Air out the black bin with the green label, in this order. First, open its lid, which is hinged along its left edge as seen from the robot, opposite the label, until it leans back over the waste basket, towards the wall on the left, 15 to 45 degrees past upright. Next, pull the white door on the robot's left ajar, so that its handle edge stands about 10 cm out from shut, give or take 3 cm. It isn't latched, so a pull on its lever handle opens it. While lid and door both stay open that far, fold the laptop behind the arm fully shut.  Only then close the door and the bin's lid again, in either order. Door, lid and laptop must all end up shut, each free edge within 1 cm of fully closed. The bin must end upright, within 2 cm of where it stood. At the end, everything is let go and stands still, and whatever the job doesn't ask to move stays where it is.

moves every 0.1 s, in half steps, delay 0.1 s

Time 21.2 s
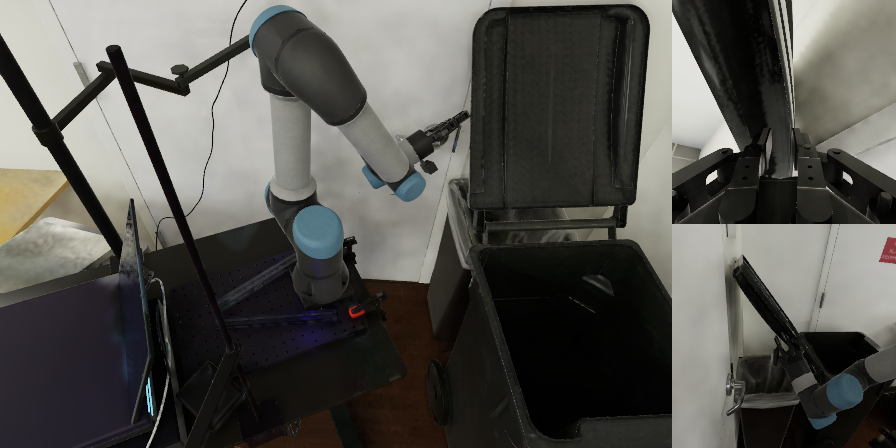C549 R584675502582455535499560580020

R479492508498502501525
R475486512499502503523
R476486510499500503511
R477486511
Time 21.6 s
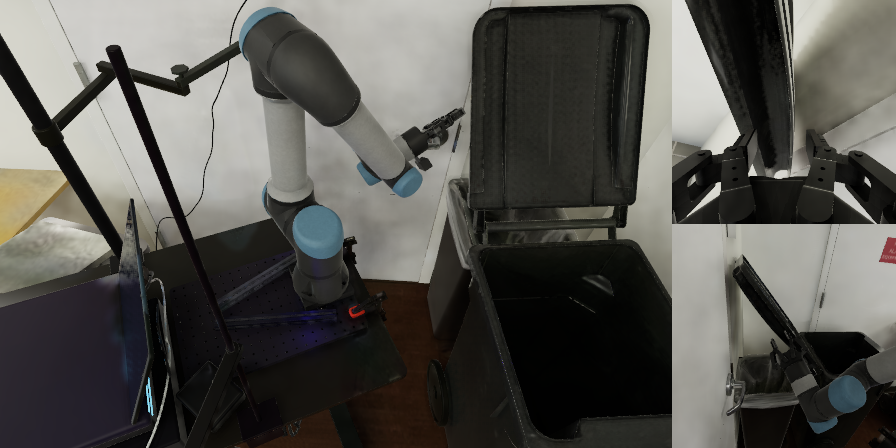C549 R579673504582455534500560580045

R482490509
R491498504
hold
R501506497
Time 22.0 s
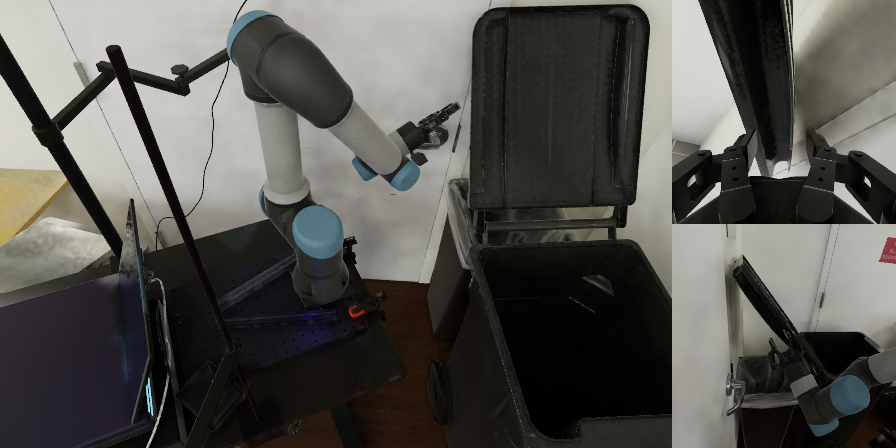C549 R576670505582455535499560580045

R501506497
R501506497
R501504497
R501504497
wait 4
R502504504496502502500
R505516511488504503500
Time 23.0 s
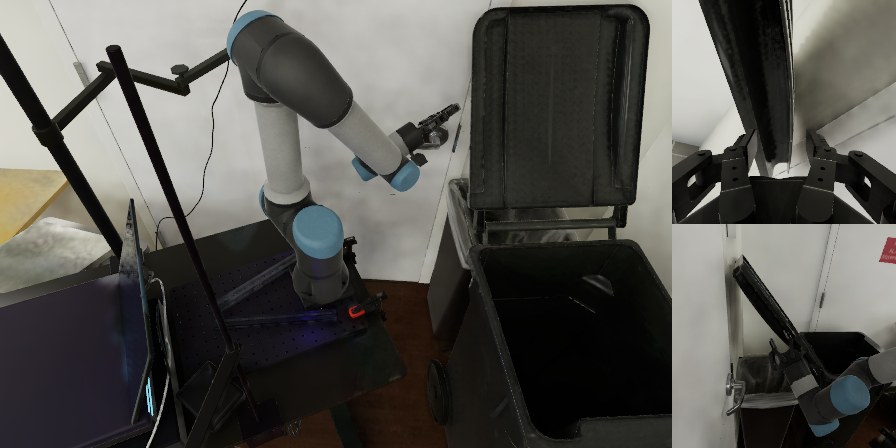C549 R577671505583456535499561579045

R510532524477506507500
R513550536465506510500
R512564548453508514500
R508578554441508515500
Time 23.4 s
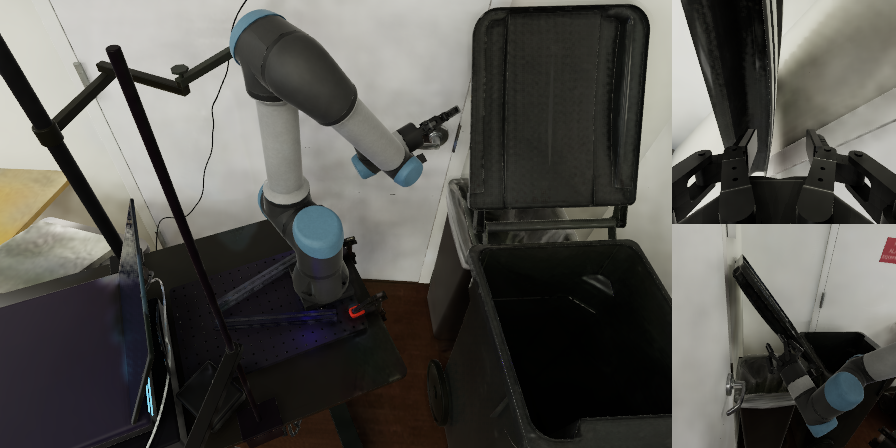C549 R578678509586466538499573569045

R503586556430506516500
R497592557423502515500
R487594555418498513500
R476594552415494512500
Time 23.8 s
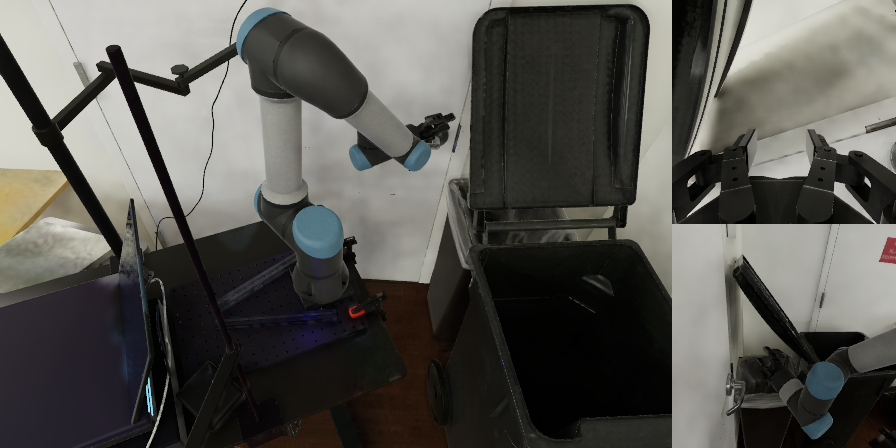C549 R579694518590493544492595531045

R468590544411490510500
R462584536411486510500
R458576527413482509500
R454566520419480508500
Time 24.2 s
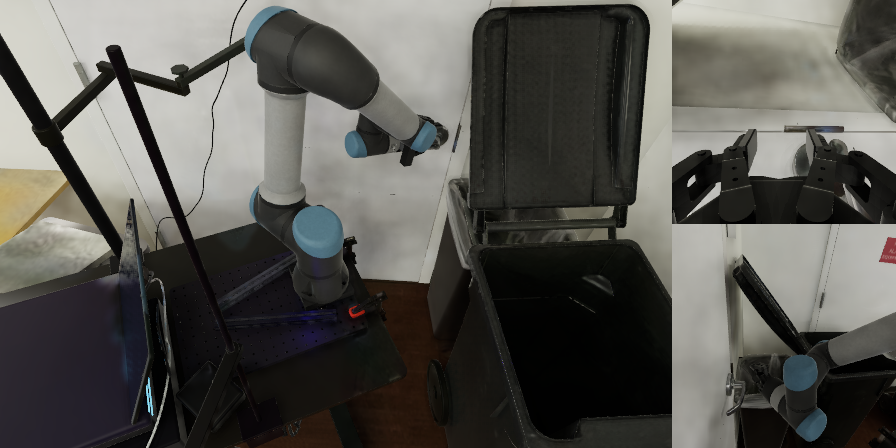C549 R573710525586524544485596476045

R454556516427478504500
R457544512437478504500
R463532507448480503500
R471522505460484504500
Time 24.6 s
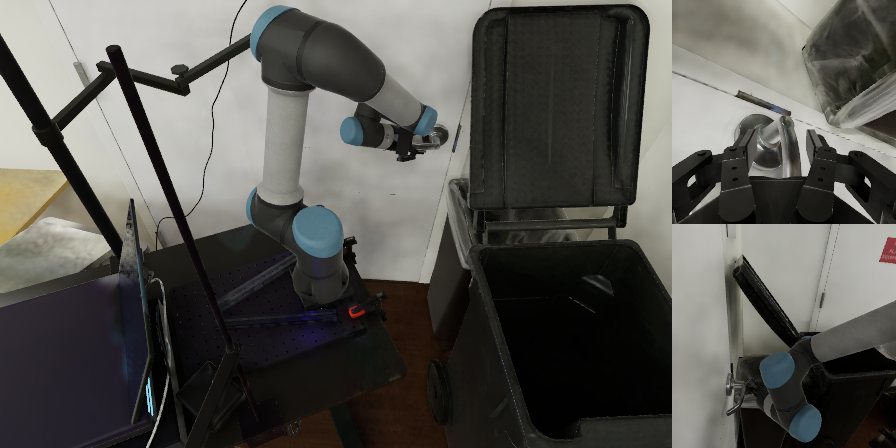C549 R565720527579546539488575435045

R481512502474490501500
R491504504489496501500
hold
hold
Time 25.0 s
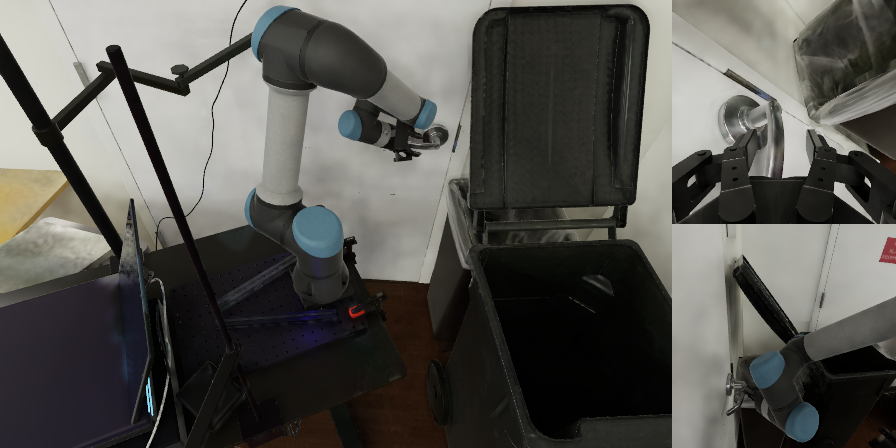C549 R562722527577553536491565424045

hold
hold
hold
hold
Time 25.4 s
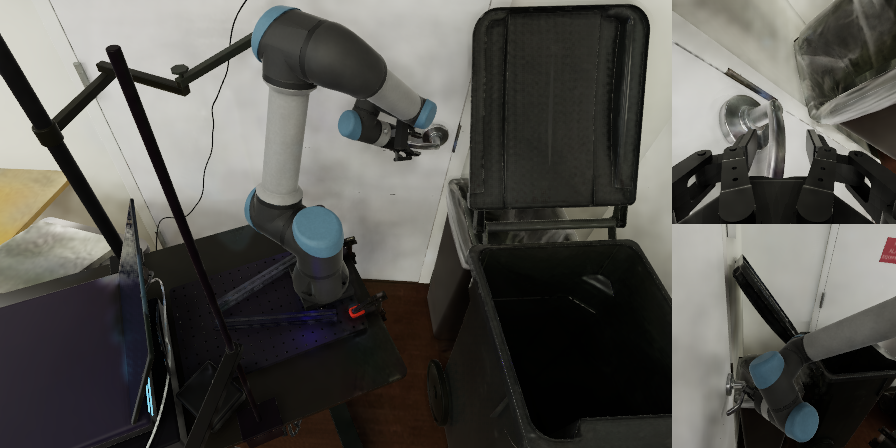C549 R562722528577553536491565424045

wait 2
R505508506
R511516514
R512520516
R512518516
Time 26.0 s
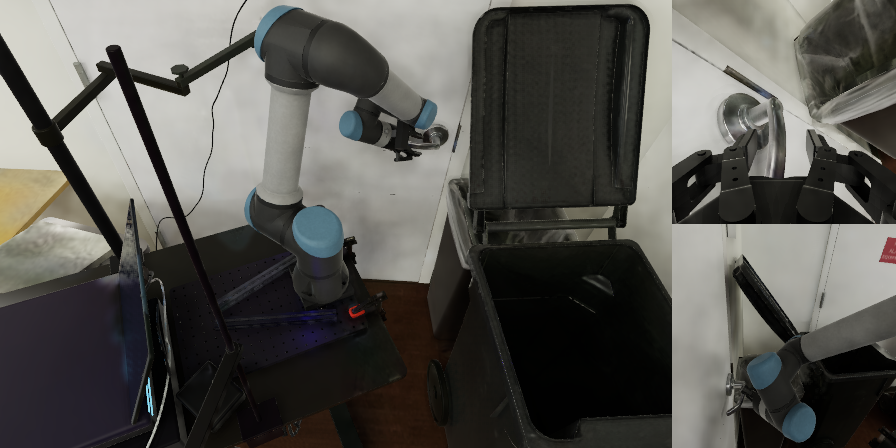C549 R563724529577553536491565424045

R512520516
R512518516
R511518514
R511516513
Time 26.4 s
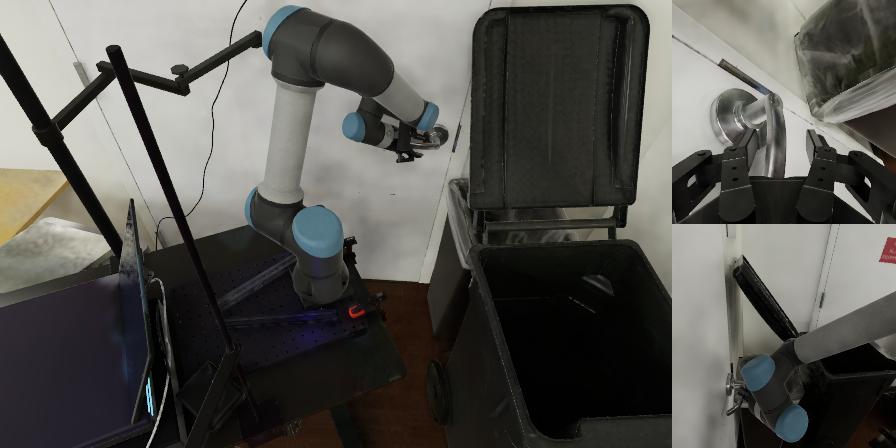C549 R565727532577553536491565424045

R510514506
R507510501
R504504494
R502502490
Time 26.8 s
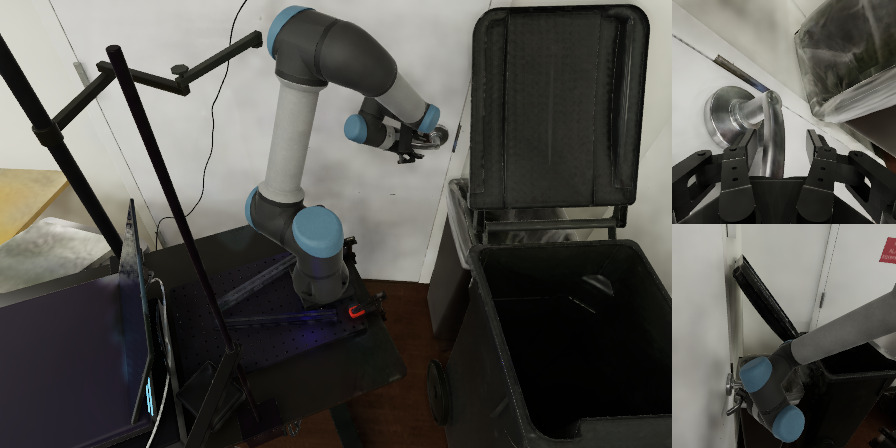C549 R567729533577553536491565424045

R500502487500502500500
R500500487
R501498484
R499498480500502500500
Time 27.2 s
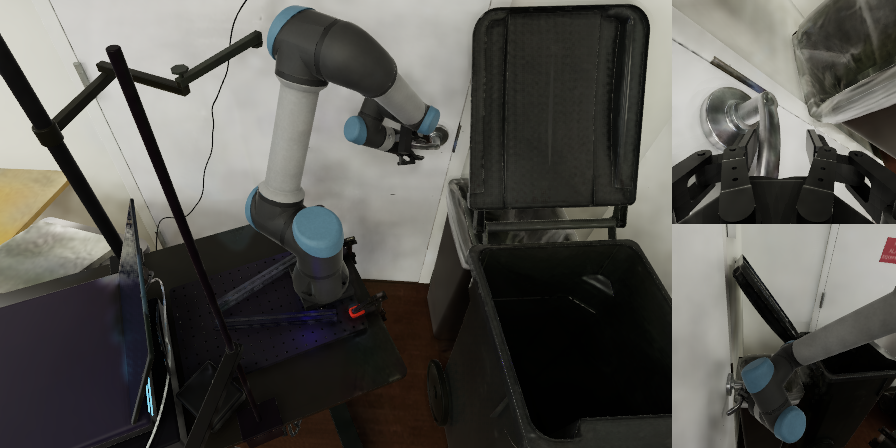C549 R566730532577553536491565424045

R499500476
R499500476500504500500
R499500474
R499500474
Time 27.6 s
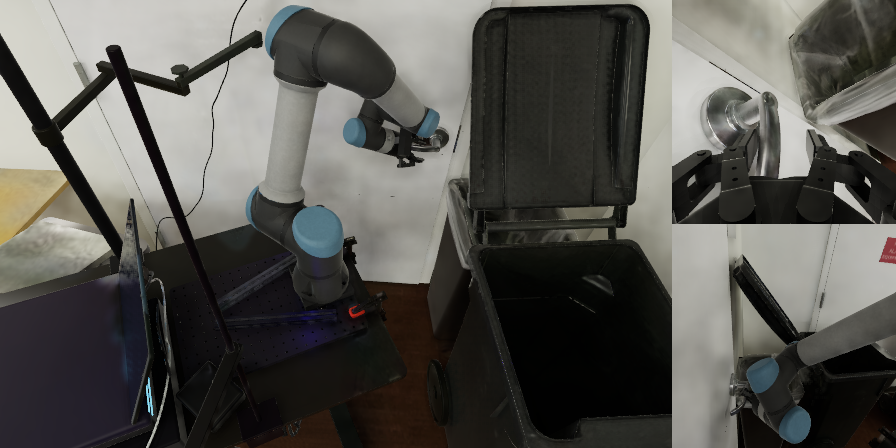C549 R566730529577553535490565425045

R499498474500504500500
R499498476
R499500476
R497500475
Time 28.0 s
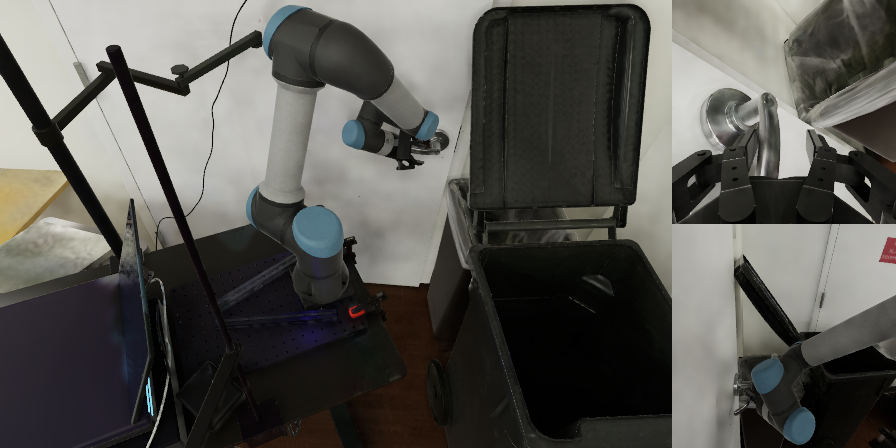C549 R566730525578553534489565425045

R496500473500504500500
R498500472
R498502472
R498502472498504501500
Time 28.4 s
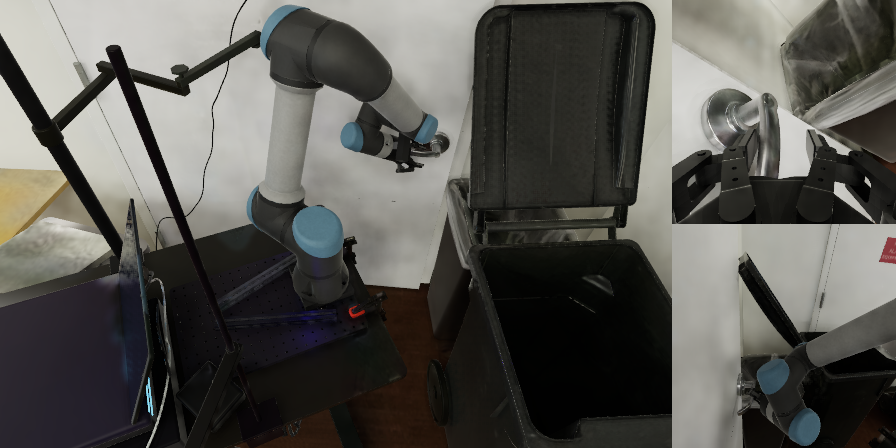C549 R565729522578553533488565425045

R498502472
R498502472
R497502470
R495502471500504500500
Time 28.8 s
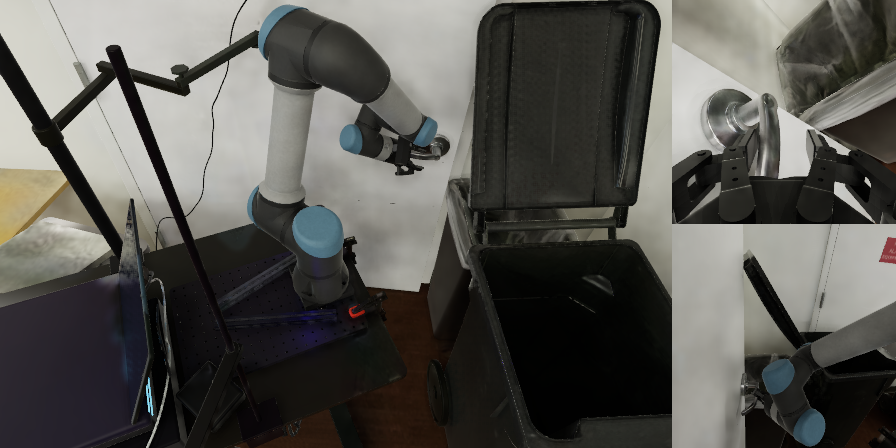C549 R565729519579553532487565425045

R496502473
R496502473
R496502473498502501500
R496502473
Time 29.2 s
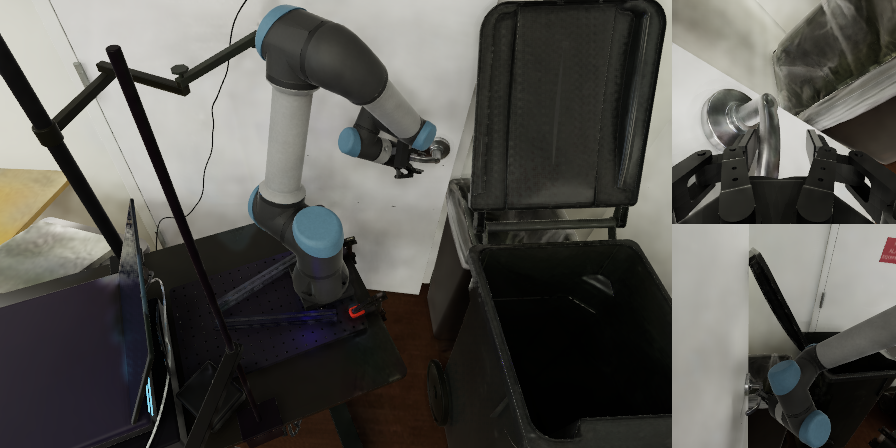C549 R564729515579552531486565426045

R496502473498504501500
R496502473
R495502471
R496502473500504500500
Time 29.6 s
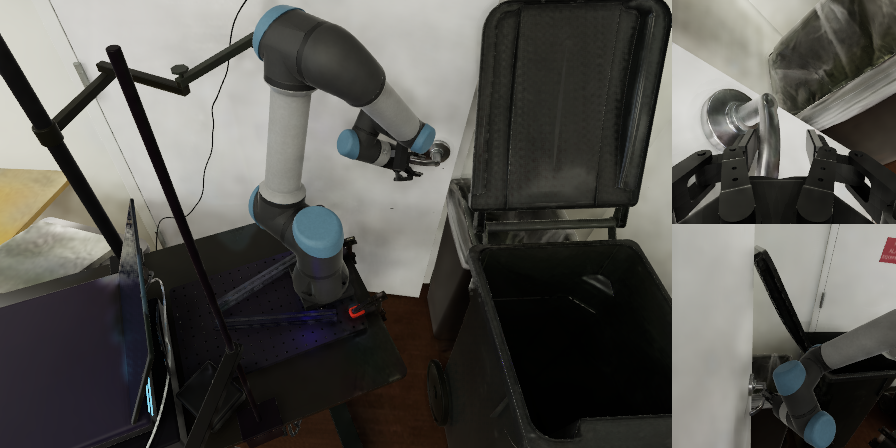C549 R563729511579553530485565426045

R496502473
R496502473
R494502474498504501500
R494502474
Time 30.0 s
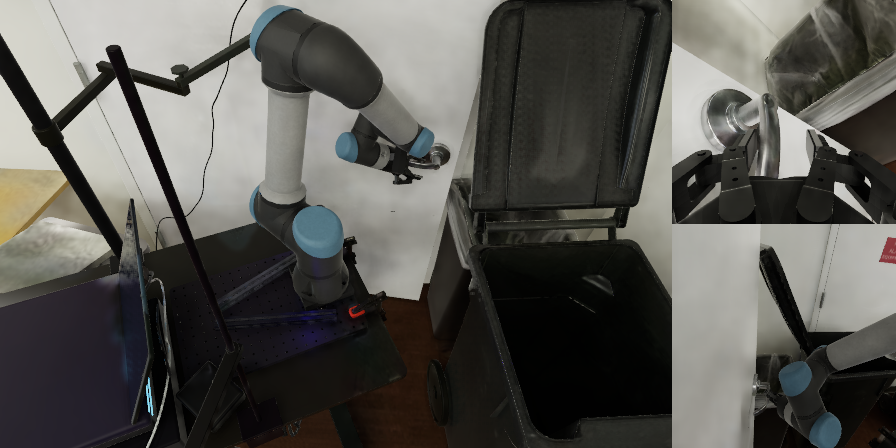C549 R563729508580552529484565426045

R497502479
R498502481
R498502486
R498500487
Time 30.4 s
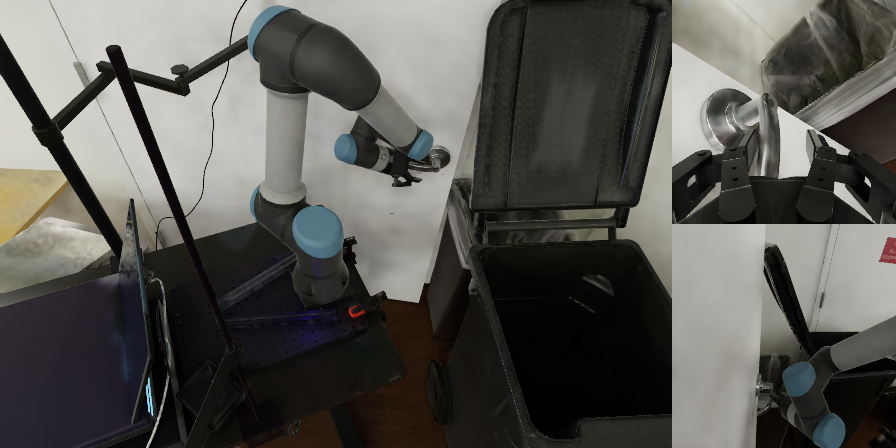C549 R562729505580553528483565426045

R492490488
R489480487
R490482489
R490482489
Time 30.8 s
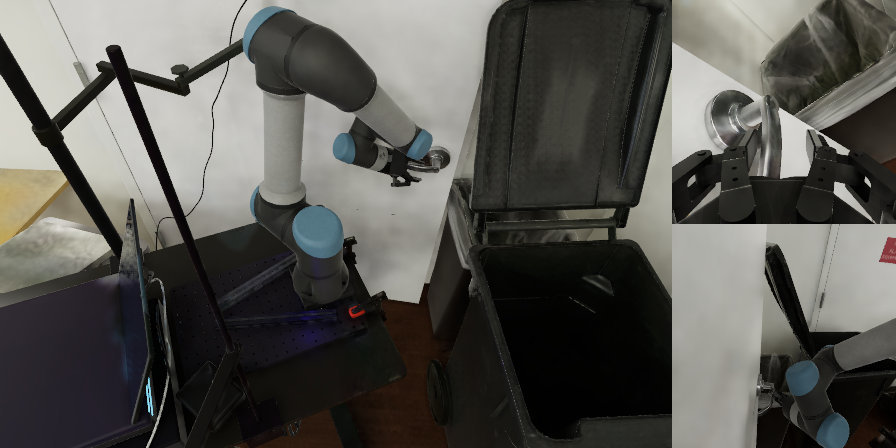C549 R561728504580553528483565426045

R487480486
R481472485
R481472485
R481474485
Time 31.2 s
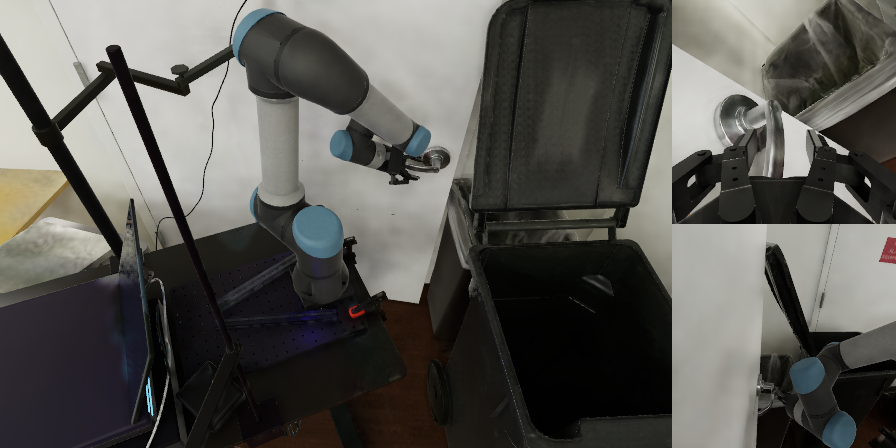C549 R559724502580553528483565426045

R487480486
R492488493
R496496497
hold
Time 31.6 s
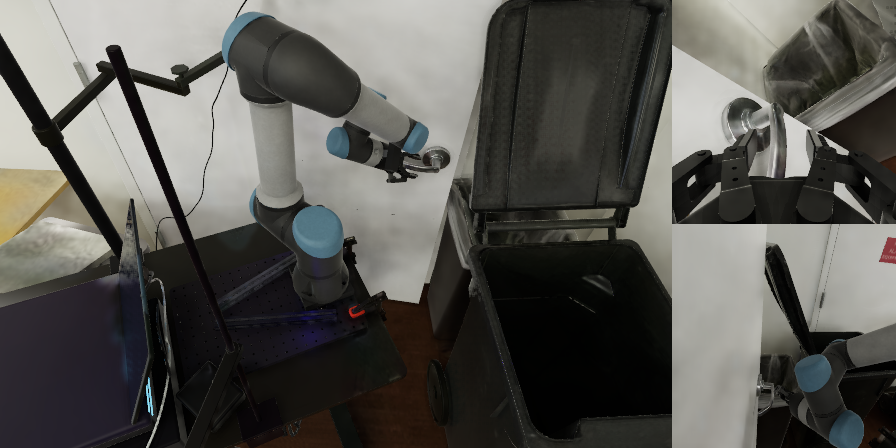C549 R557720500580553527483565426045

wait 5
R494498501497498499500
R478490506491490500500
R452480512482478500500
R426470518473464500500
R402460518466452499500
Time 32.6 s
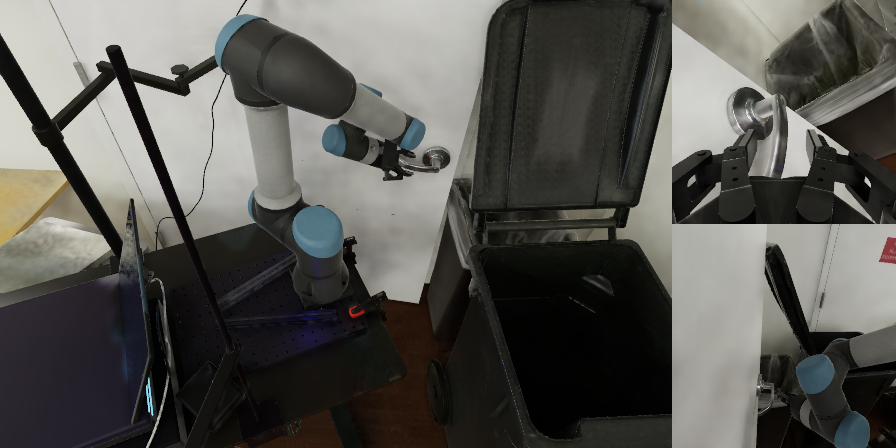C549 R551718501578555530489559420045

R382452513460442495500
R364446504456434492500
R350444493454428491500
R343442478453422490500
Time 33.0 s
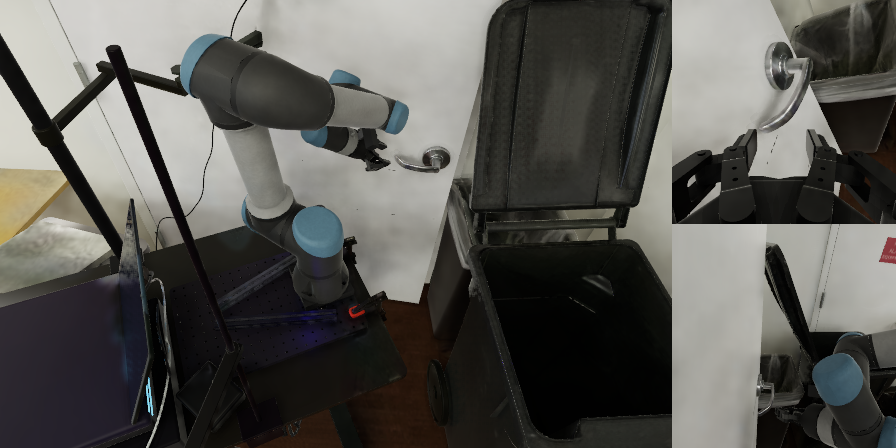C549 R530710502566562542522537410045

R339440462452418488500
R340442444455416484500
R346446430456416483500
R358450418461418483500
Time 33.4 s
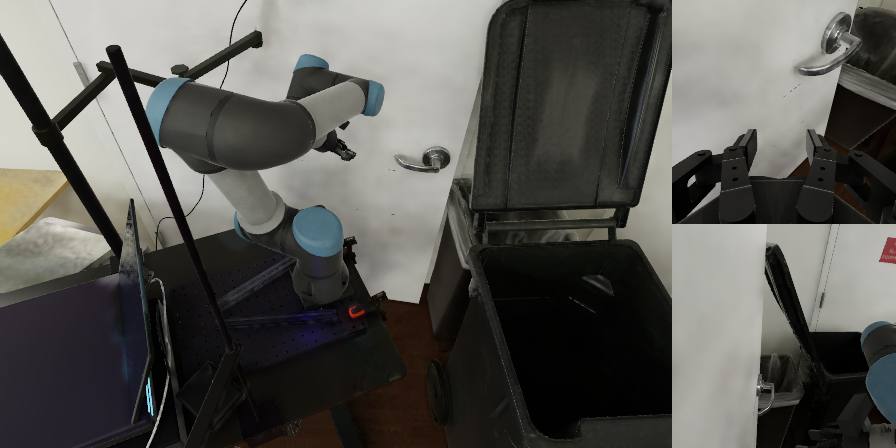C549 R501700494547572551567508426045

R375454412465422483500
R389460409472428484500
R409466413478436486500
R428472424481448489500
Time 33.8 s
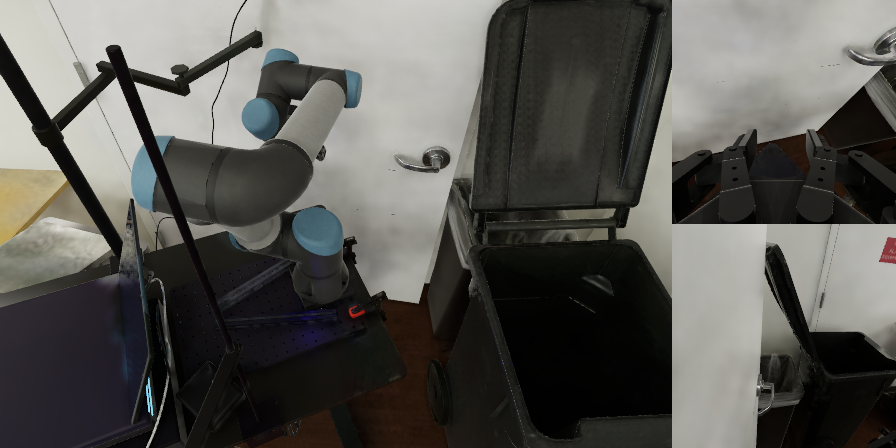C549 R478693478530579553593488466045

R450480442485460492500
R469488464491474495500
R489494486496488497500
R498496496
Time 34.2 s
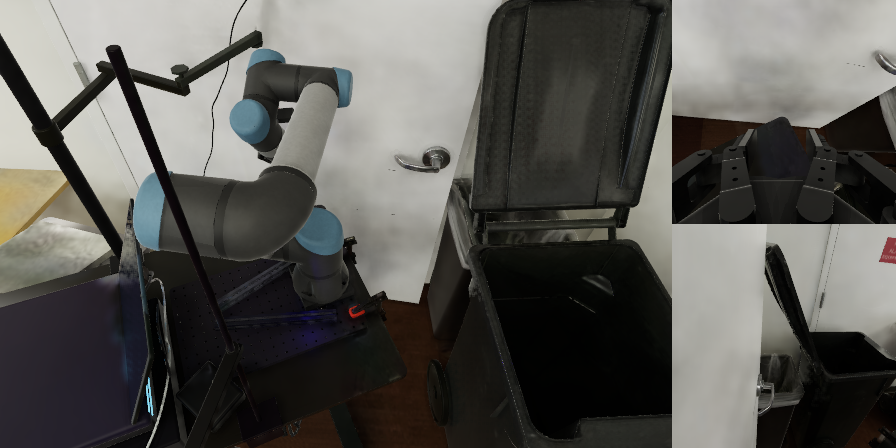C549 R470690468521582552598482489045

hold
hold
hold
hold
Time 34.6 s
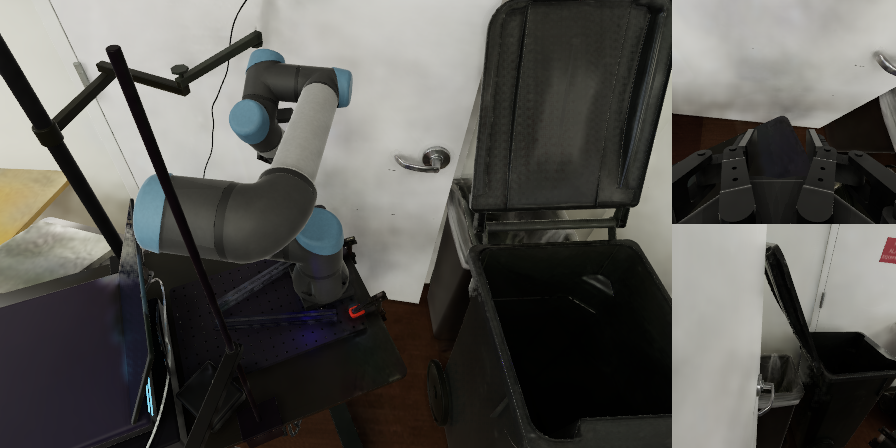C549 R470689468521583552598481490045

R496498500500496500500
R482496495496488500500
R464494486490472498500
R444490476483456497500
R430484465480442496500
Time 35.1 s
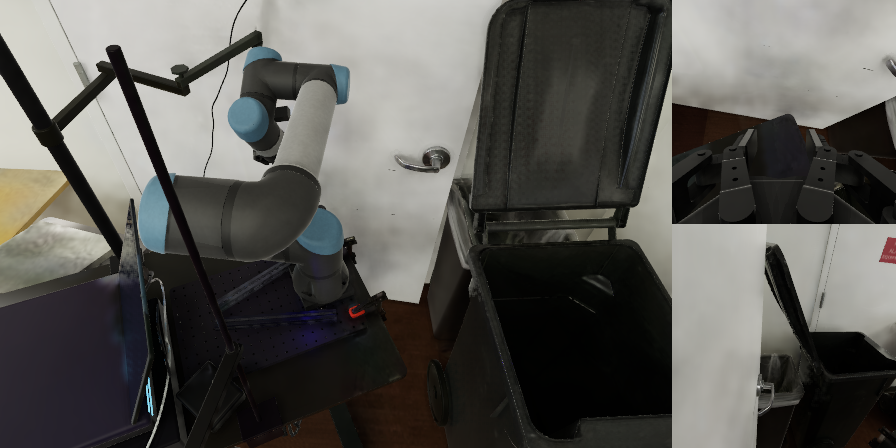C549 R466689467516584551598481501045

R415478452476430496500
R408472438474420497500
R403468425474412497500
R404460411474406497500
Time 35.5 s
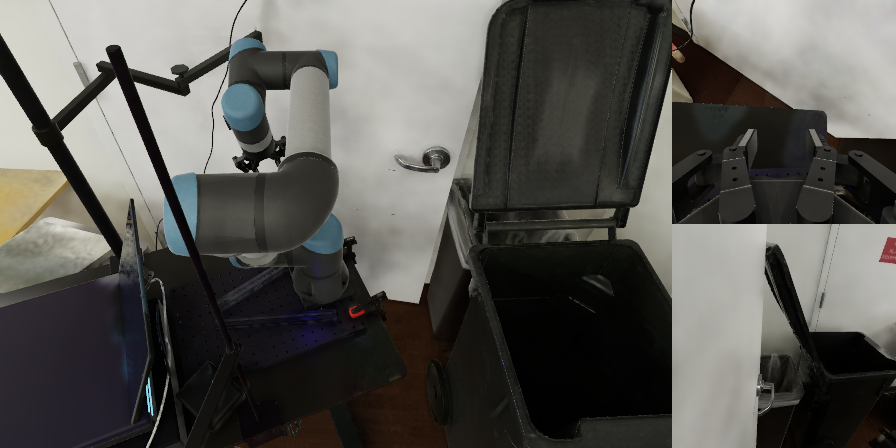C549 R451685458497591541587482546045

R406454399475400499500
R414448386474398501500
R424444379476398505500
R435438374476400505500
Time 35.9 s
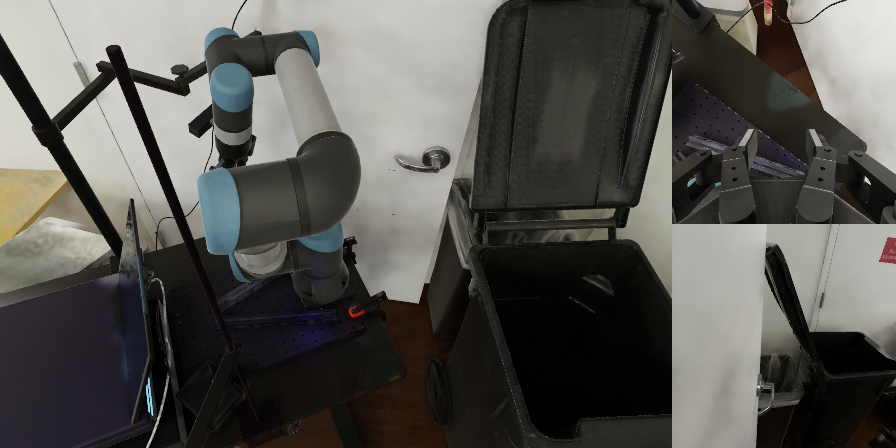C549 R434676439479596518544493590045

R446434375479404508500
R459434378480412510500
R469436386483420511500
R479440397483428511500
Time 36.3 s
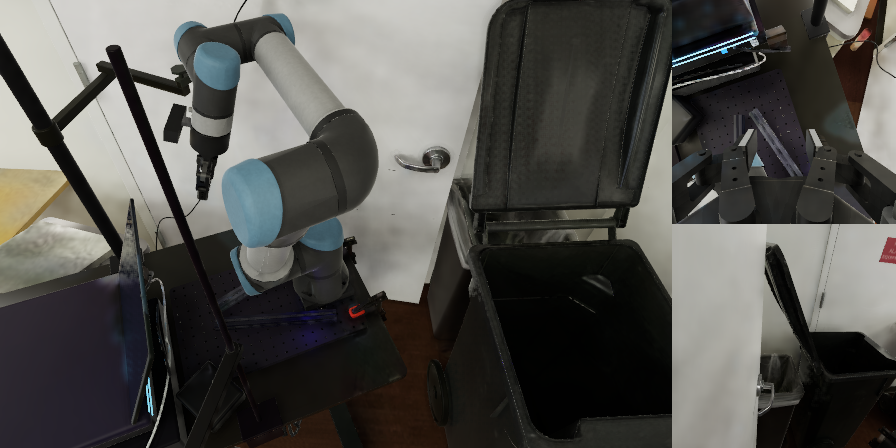C549 R426666419472596493493505600045

R485446409485436510500
R493454426486448509500
R495464444490462507500
R500478467495478504500
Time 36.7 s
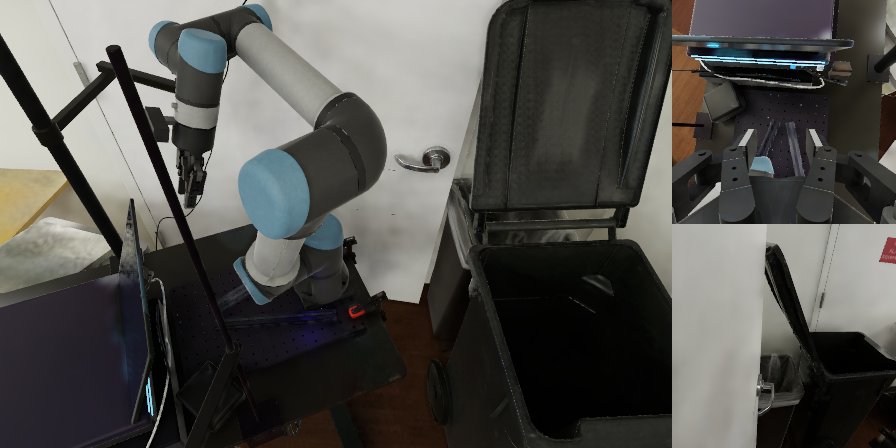C549 R423656402473592472453513587045

R499490485498490501500
R500498496
hold
hold
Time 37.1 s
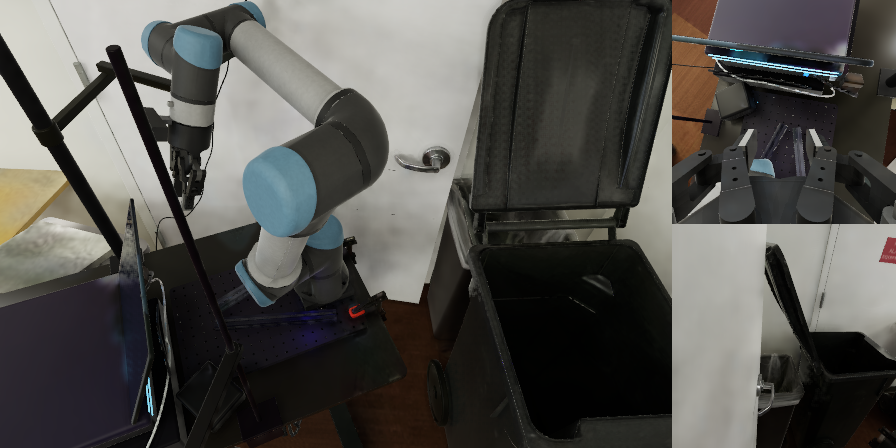C549 R422653398475591468444514582045

hold
R495508494501502502500
R489518487502504504500
R487526482502506504500
R487526482502506504500
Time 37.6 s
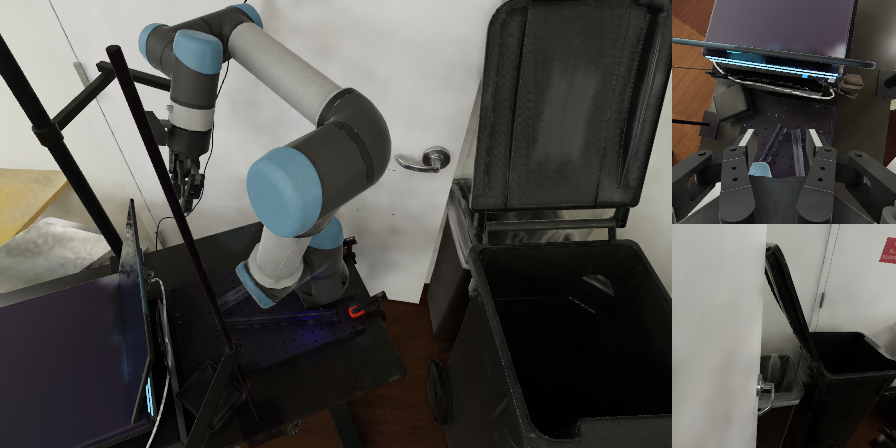C549 R421655397473591469445512583045

R487526482502506504500
R485526483502504504500
R485526483502504504500
R489522486
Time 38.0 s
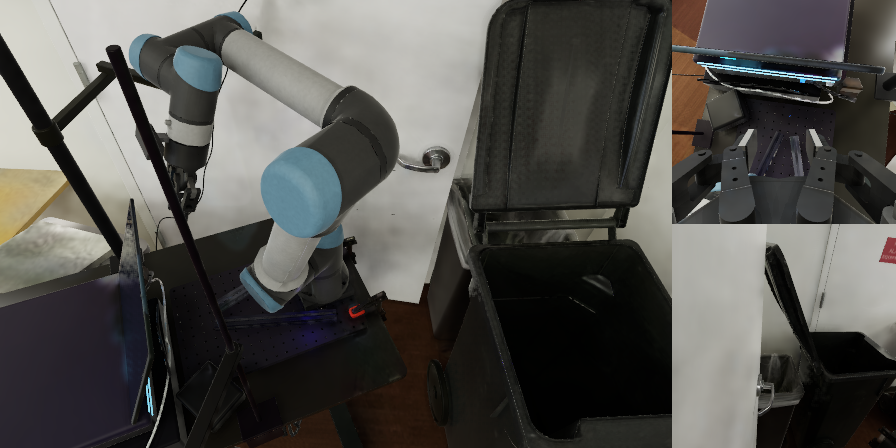C549 R419659394470591471448510585045

R488520484502506504500
R486522485502506504500
R482524482502508504500
R488518488
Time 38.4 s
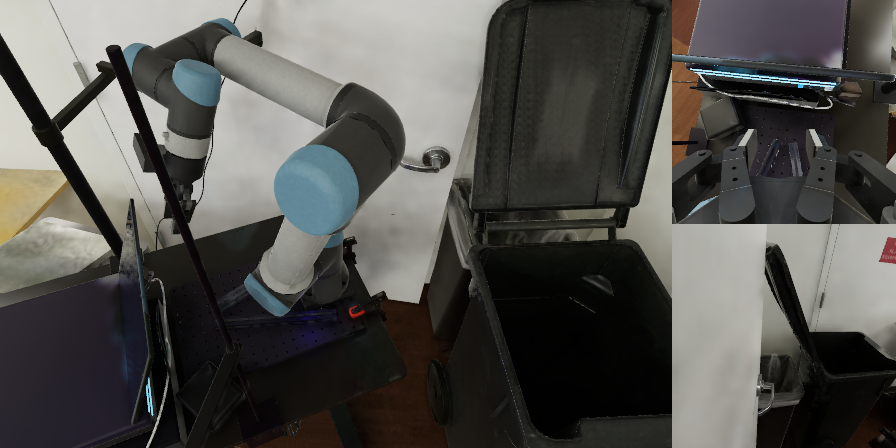C549 R416663391467590473451508587045

R487516486502504504500
R485516487502506504500
R483520484503506505500
R481518483502508504500
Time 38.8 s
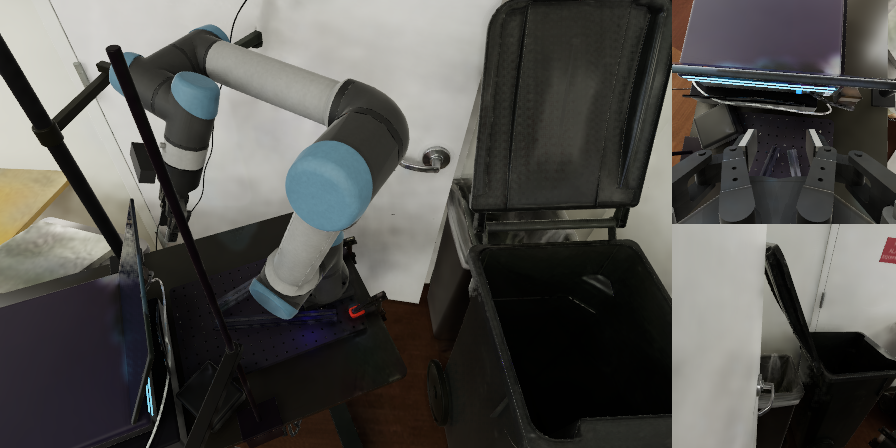C549 R413666388464590475453506588045

R481516483504508505500
R481514485504506503500
R482512486503506505500
R477510484503508505500
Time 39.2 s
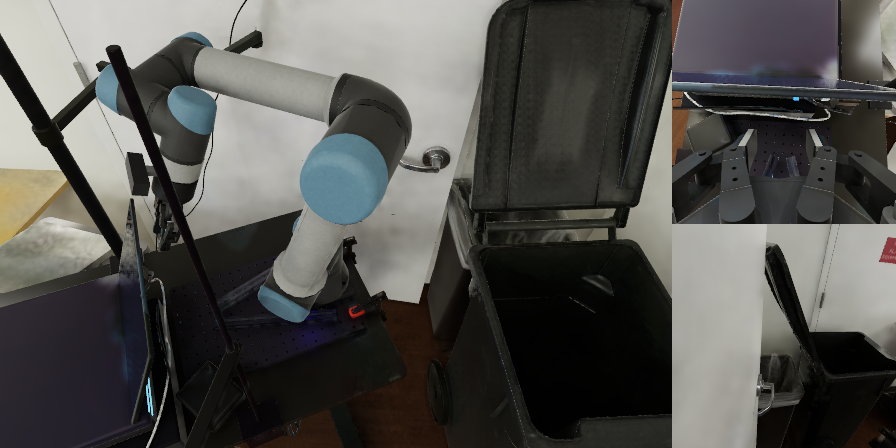C549 R410669386461589478457503590045

R481506489503508505500
R481504489
R479502488502502504500
R472500484
